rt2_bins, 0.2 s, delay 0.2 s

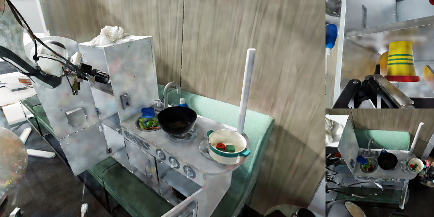R 733 -89 617, 34 -85 -40, 93 36 3, 68. Camera -162 -318 880, 90 -2 -43, -3 -100 0

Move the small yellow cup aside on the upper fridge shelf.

0 128 128 128 128 128 128 64
